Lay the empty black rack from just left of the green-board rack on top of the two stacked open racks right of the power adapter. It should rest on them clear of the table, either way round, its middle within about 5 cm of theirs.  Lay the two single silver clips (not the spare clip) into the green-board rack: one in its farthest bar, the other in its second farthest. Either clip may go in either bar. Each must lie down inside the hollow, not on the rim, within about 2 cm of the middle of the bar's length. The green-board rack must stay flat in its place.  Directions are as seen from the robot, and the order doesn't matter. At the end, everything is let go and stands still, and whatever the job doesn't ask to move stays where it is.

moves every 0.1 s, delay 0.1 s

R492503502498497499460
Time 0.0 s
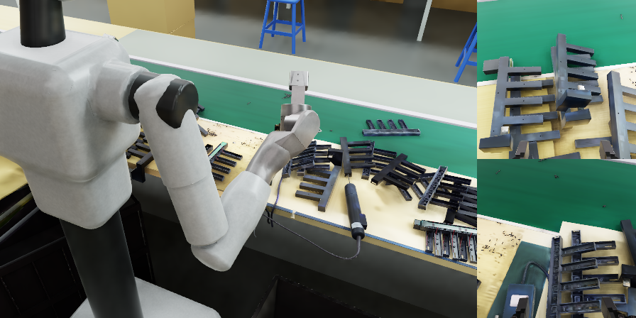C537 R540660502512559580599501485070e490649387 L411659559543558569585501447071e331648458

R484506504497493498460
R475509505495489497472
R470512506493487496491
R468512507492486496500
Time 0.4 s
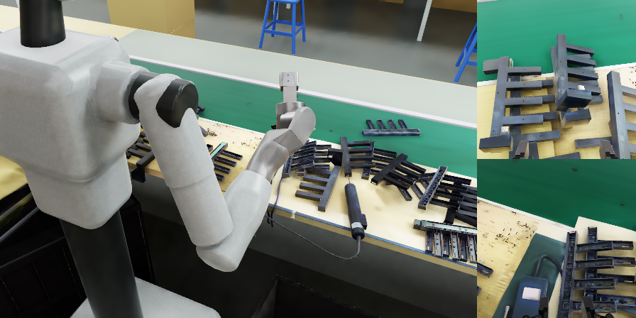C537 R531664503503564577600496499030e493647386 L411659559543558569585501447071e331648458

R468512507492485496500
R469511507493486496500
R469512507493486496500
R468512508493486496500
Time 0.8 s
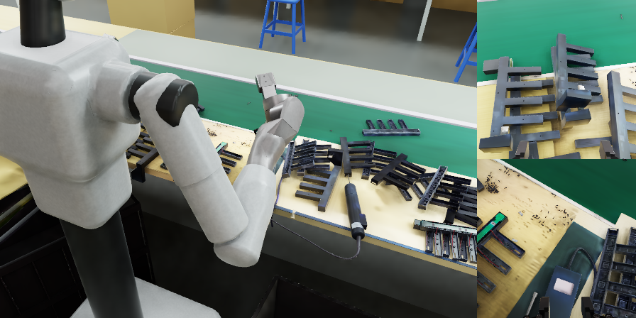C537 R519668506493571570598492517030e500644386 L411659559543558569585501447071e331648458

R469512508493486495500
R469512507493486496500
R470512507493486496500
R470512508493486496500
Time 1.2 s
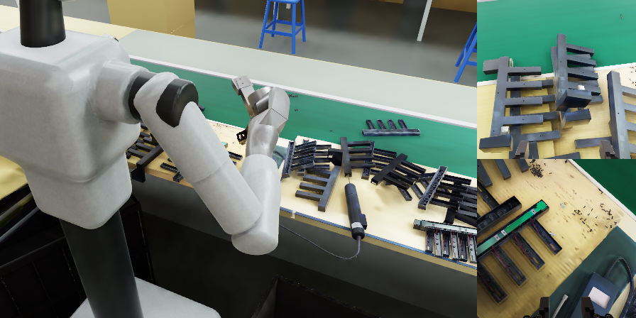C537 R504674508483580558591490540030e508641392 L411659559543558569585501447071e331648458

R469511508493486496500
R470510508493486495500
R470510508493486495500
R470511508493486496500
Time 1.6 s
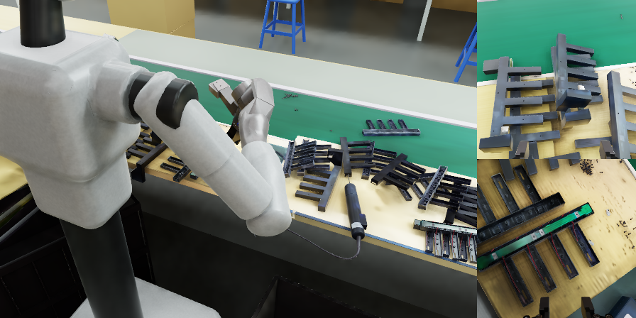C537 R491680510478586545580490559030e513638402 L411659559543558569585501447071e331648458

R470511509493486496500
R469510510494486496500
R468509510494486496500
R468510509493486496500e506485538
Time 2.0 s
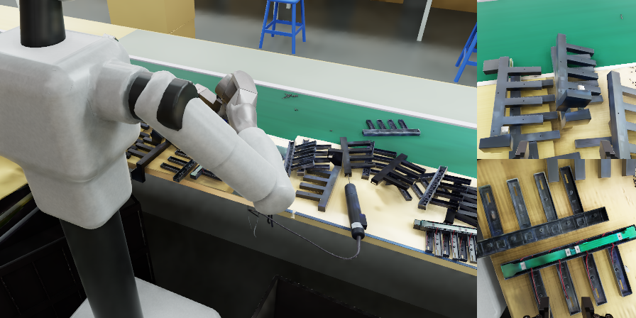C537 R480685512475591533568492573030e515636413 L411659559543558569585501447071e331648458

R471509509494486496500e506483537
R485505507497491497500
R486503506497493498500
R484506504496493498500
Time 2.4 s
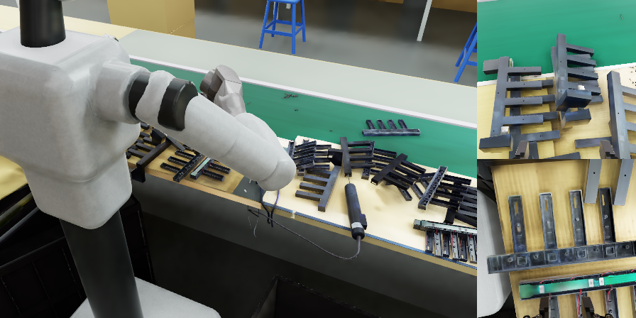C537 R470688515475595521554496584030e516631427 L411659559543558569585501447071e331648458

R483505505497493498500e502487522
R488504504498495498500e504485519
R496501504499496498500
R494501503499497499500
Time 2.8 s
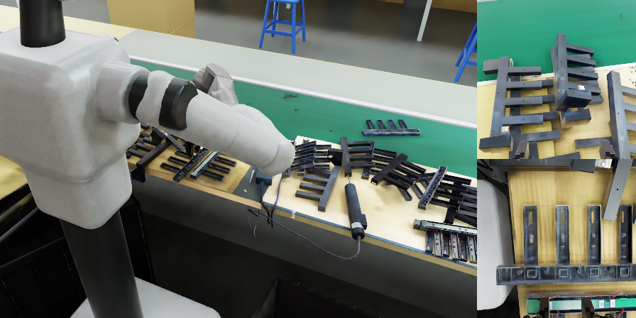C537 R464690516476596516548498588030e515627433 L411659559543558569585501447071e331648458

R493502502498497499500
R492502502498497499500e502489512
R494502503499497499500e503487512
R497501503499497498500
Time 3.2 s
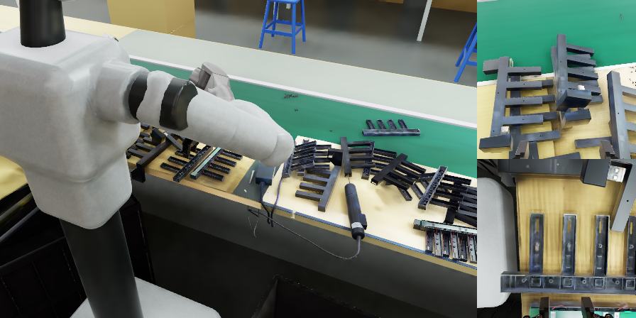C537 R461691516476596512544500590030e515625437 L411659559543558569585501447071e331648458

R495501502
R496500501
Re502495503
Re502495503
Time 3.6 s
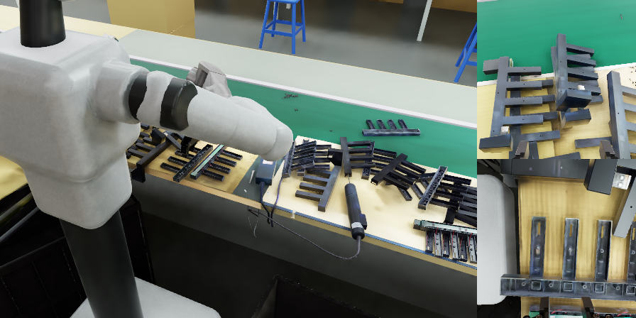C537 R459692517476596511542500591030e515623440 L411659559543558569585501447071e331648458

R502500501
hold
hold
hold
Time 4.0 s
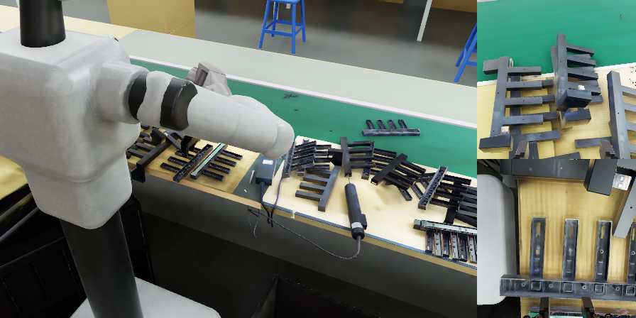C537 R460692517477597511542500591030e514623440 L411659559543558569585501447071e331648458

hold
R496507504
R493514508500502500500
R489518509500503500500
R489518508500503500500
R491514506499503501500
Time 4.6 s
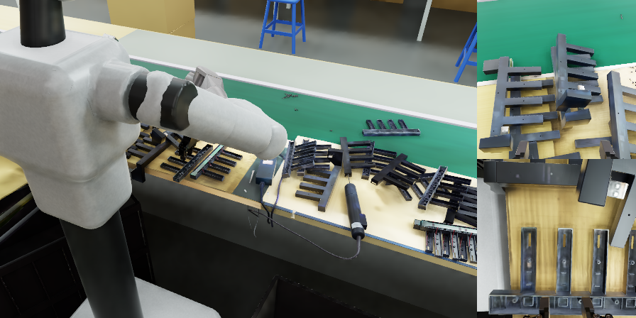C537 R457698520478597512546499589030e511625442 L411659559543558569585501447071e331648458

R494512504
R496510503
R497509501
R498505500
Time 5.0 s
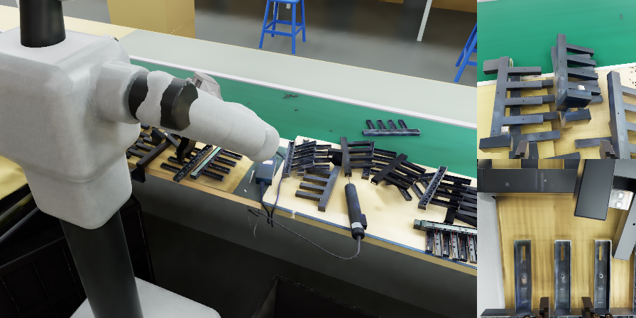C537 R456702522477597512547500588030e508627443 L411659559543558569585501447071e331648458

R498505500
R498506501
R499507500e500499501
R499507500
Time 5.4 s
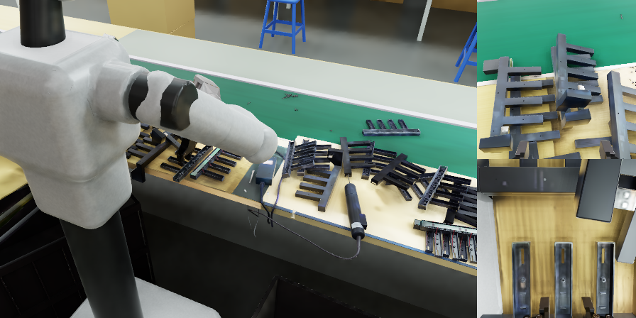C537 R455705522477597512547501588030e507628443 L411659559543558569585501447071e331648458

R500504500
R500501500500500500492
R498500500501500500492
R498500500501500500484
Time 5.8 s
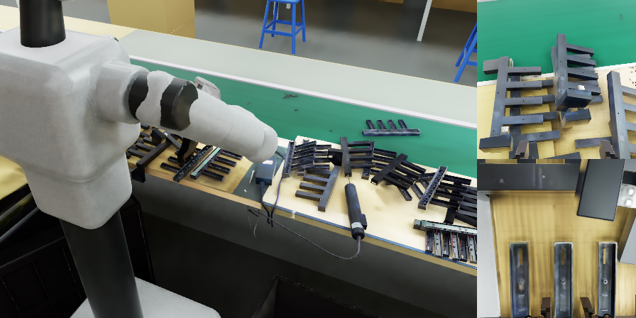C537 R456706522477597512548500588024e507628443 L411659559543558569585501447071e331648458

R499500499500499500486
R500500500500500500488
R500500500500500500490
R500500500500500500495
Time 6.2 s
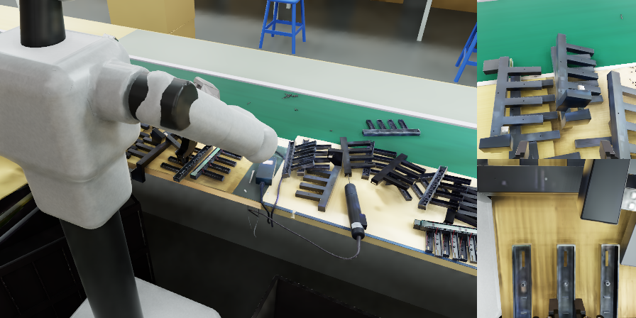C537 R455706522477597512547500588014e507628443 L411659559543558569585501447071e331648458

R500500500500500500495
R500500500500500500495
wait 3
R501489500
R502478499
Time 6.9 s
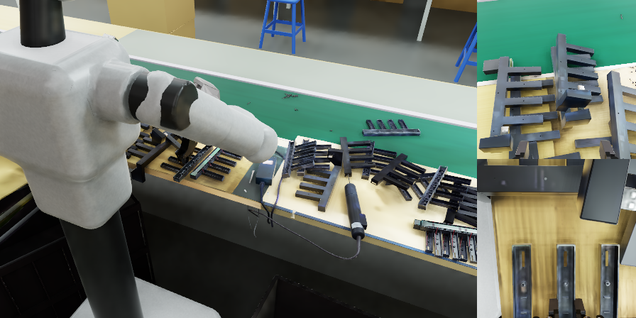C537 R455705521477597512547500588014e508627443 L411659559543558569585501447071e331648458

R509470501500499499490
R515469500
R526476501500498498490
R532484500499497496490
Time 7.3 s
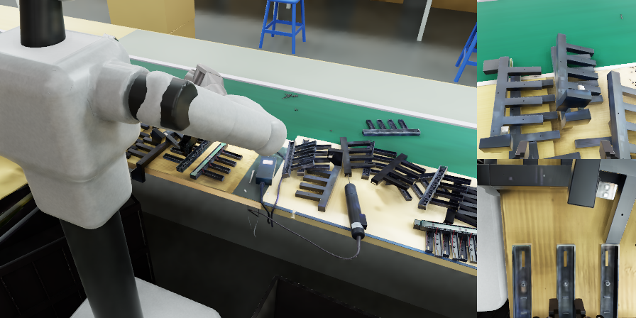C537 R460695521478597511546501589014e512622444 L411659559543558569585501447071e331648458

R536489499498497496490
R536490500498497496490
R538491500498497496490e516474501
R537490500499497496490e516472501
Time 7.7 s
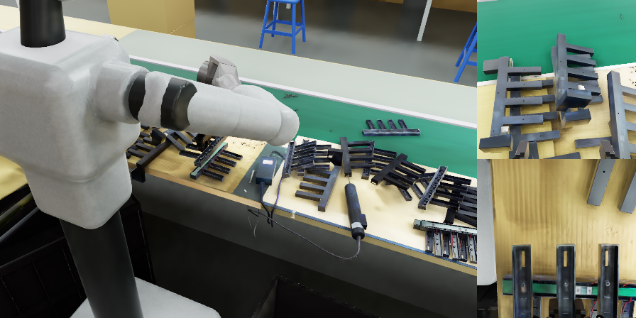C537 R473690520482598507542501591014e518615443 L411659559543558569585501447071e331648458

R541490500499498494490
R539490500498497495490
R537493499498497496490
R538494500498498496490
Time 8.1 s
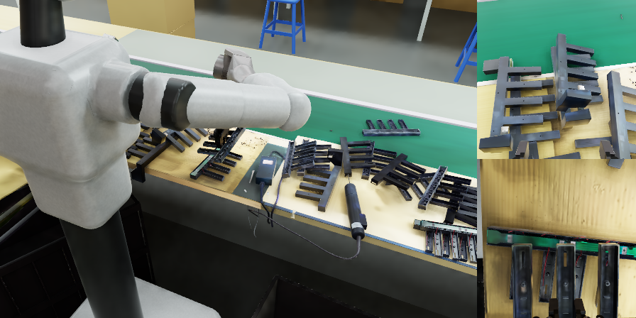C537 R488686520487599504537501593014e523606443 L411659559543558569585501447071e331648458

R538496498498498496490e508478501
R538497499498497496490e507476502
R541498499498497495490
R539499499498498496490
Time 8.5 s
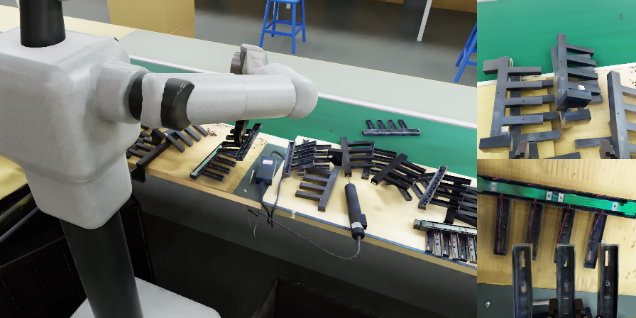C537 R504685520493600500532502595014e526599443 L411659559543558569585501447071e331648458

R538502498498498496490
R538503498498498496490
R538503498498497496490e500487505
R537503498498497496490e499486506
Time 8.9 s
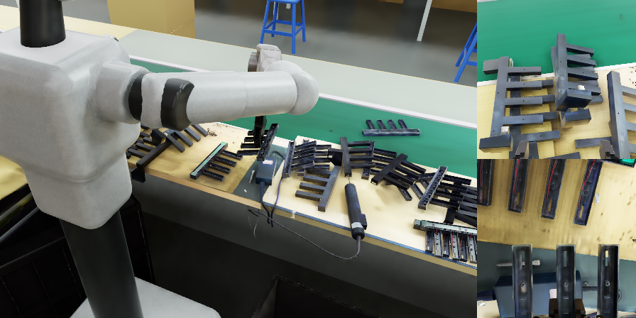C537 R519687519498600497528503596014e526597444 L411659559543558569585501447071e331648458

R538501499498497495490
R535501499498498496490
R521501499
R517501500499499498490
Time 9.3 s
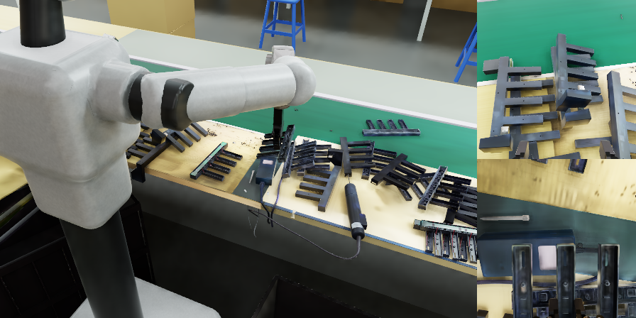C537 R533687519503600495525504597014e525594446 L411659559543558569585501447071e331648458

R518502500499498498490e496494507
R519502499499499498490e496493507
R517500499499498498490
R508499501
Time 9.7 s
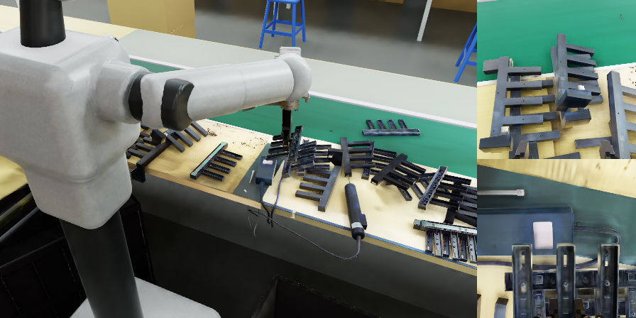C537 R540688518505600494522505597014e524593448 L411659559543558569585501447071e331648458

R506500501
R507501500500499499490
R508501499
R507501499499499499490e496494506
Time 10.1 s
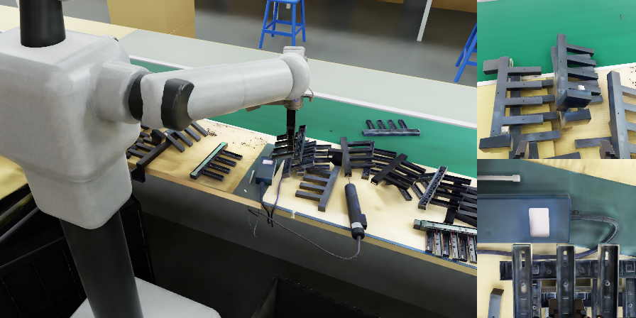C537 R542688518506600494522505597014e523593449 L411659559543558569585501447071e331648458

R507501500e495493507
R509499501
R507499501
R502500501
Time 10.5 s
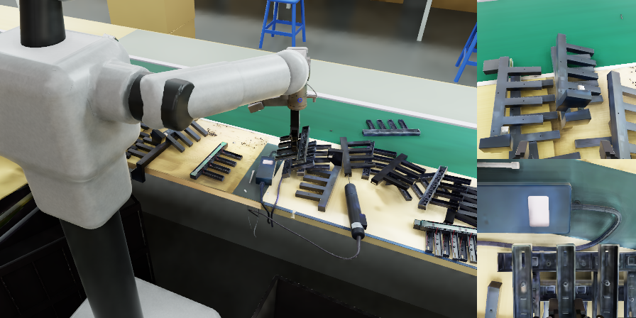C537 R545688518507599493521505598014e522592450 L411659559543558569585501447071e331648458

hold
hold
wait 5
R501506500500500499490
R502512500
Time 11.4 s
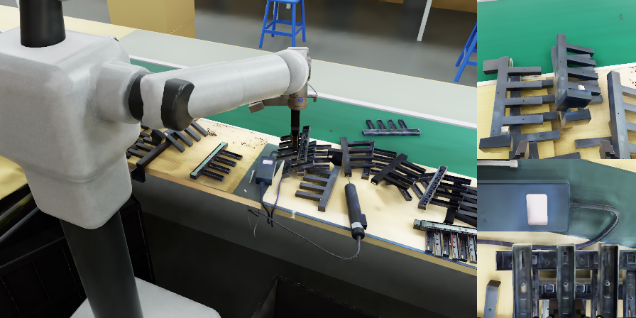C537 R545689519507600493521505598014e521592451 L411659559543558569585501447071e331648458

R501513499
R501510499
R501508500
R501508500
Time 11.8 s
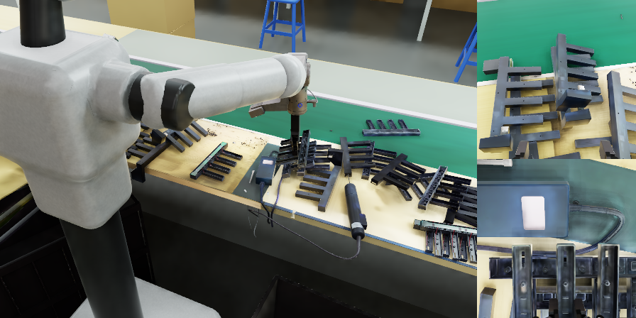C537 R546694519508599493521505598014e520595452 L411659559543558569585501447071e331648458

R501506500
R500506500
R500506500
R500505500e496499504
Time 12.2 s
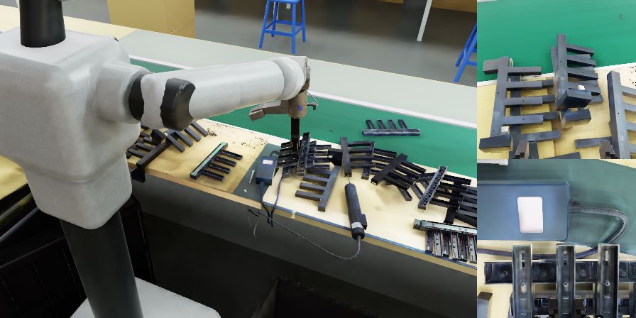C537 R546696519508599493521505598014e519596453 L411659559543558569585501447071e331648458

R500502500500500500516e497497504
R503499499499500499516
R501500499500500499513
hold
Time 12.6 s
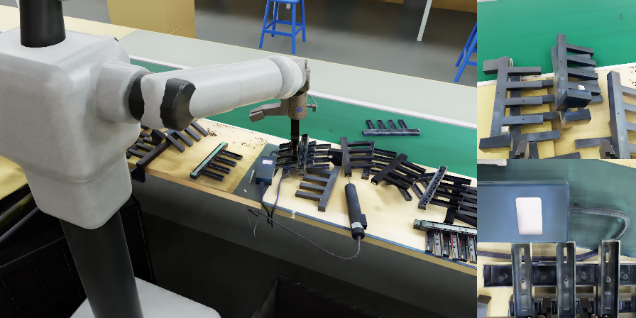C537 R546697519508599493522505598027e518596454 L411659559543558569585501447071e331648458

hold
R502499500
R502499500
hold
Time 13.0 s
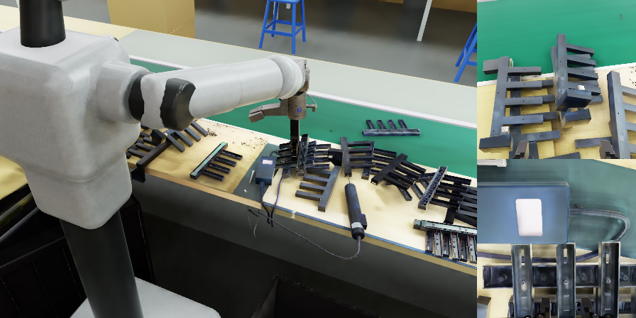C537 R546697519508599493521505598029e518595453 L411659559543558569585501447071e331648458

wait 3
R499490500
R498479501
R494478505500503500494
R491483506501507500494
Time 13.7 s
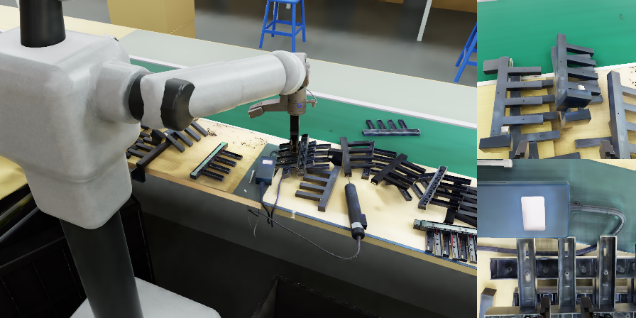C537 R545691519509599492524505597027e520592453 L411659559543558569585501447071e331648458

R485491507502512501495
R484496507502517501500
R482500507501518501500
R479501509501517501500
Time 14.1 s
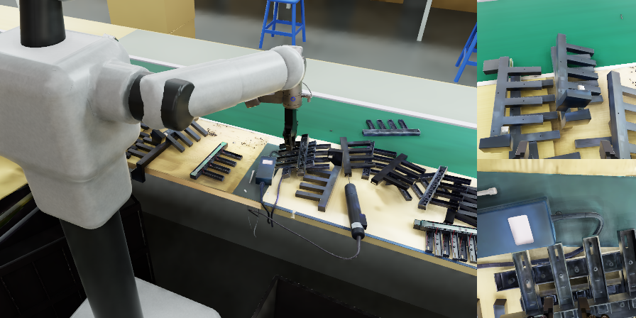C537 R541688521507599493542503590023e520591453 L411659559543558569585501447071e331648458

R478502509501517501500
R479502508502518500500
R478503508502518500500e494499506
R478503508501517501500e493500507
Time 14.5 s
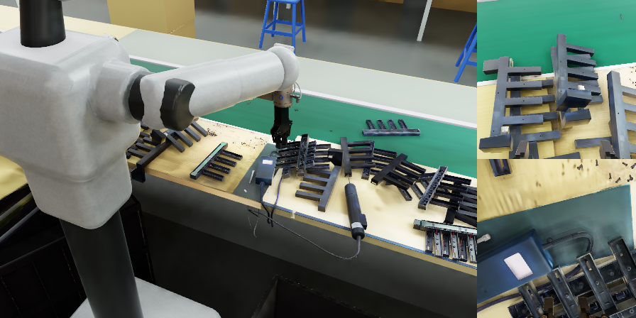C537 R533689523505600493566502575023e518592454 L411659559543558569585501447071e331648458

R482501508501517500500
R481502509502518500500
R479503508501518500500
R477504508501517501500
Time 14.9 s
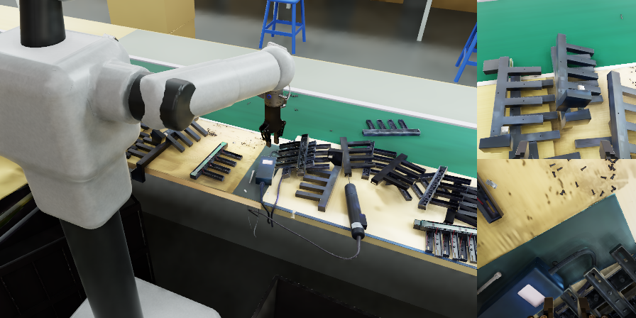C537 R526690526504600493584500554023e516593456 L411659559543558569585501447071e331648458

R478504508502518501500
R480505507502518501500
R478506507501517502500
R477506508501518501500
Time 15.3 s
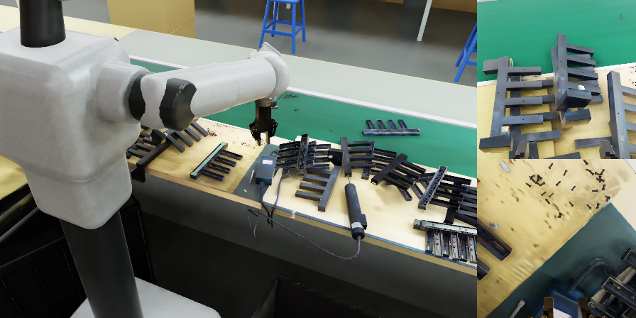C537 R518691529503600495596499527023e513596458 L411659559543558569585501447071e331648458

R478507508502519501500
R485505507501520498500
R485505507501523498500e487493511
R483506507500524498500e488502509
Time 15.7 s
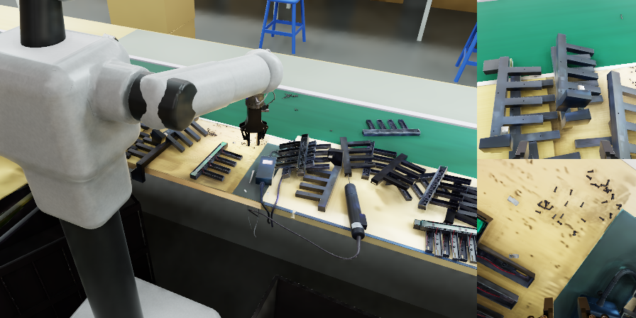C537 R511693532500600497600501507023e510596461 L411659559543558569585501447071e331648458

R481508507500524499500e488508506
R478509506501523500500
R485506503500512501500
R487505503500508501500
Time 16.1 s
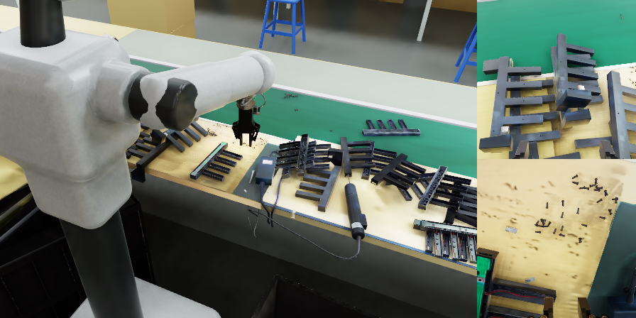C537 R505696534500600498597499477023e506598463 L411659559543558569585501447071e331648458

R488504505501512500500
R486505504501511501500
R491503502501506501500
R492503502500505501500e497513497
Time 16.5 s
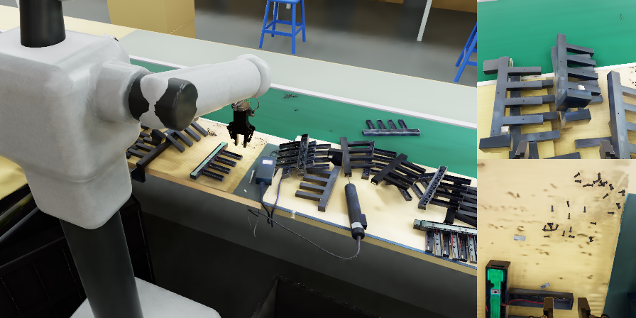C537 R501697536500600499593499463023e504601463 L411659559543558569585501447071e331648458

R493503502500506500500e495516497
R488505502501507502500
R488504503501507502500
R490503503500507501500
